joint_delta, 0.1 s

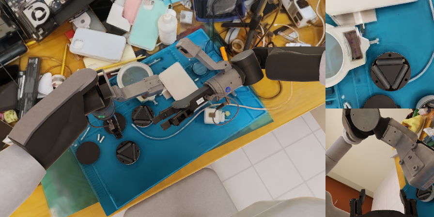R joints 65 57 -104 -91 105 17 61, 324 -31 171, -14 99 0, 49 7 -87, 69. L joints -77 27 100 -87 -16 56 -58, 426 75 15, 3 -1 -100, -100 4 -3, 66. Camera 158 52 810, 29 -15 -95, -45 -89 0

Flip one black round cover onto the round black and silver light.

R500500500500500500500501 L467509498479495513472496
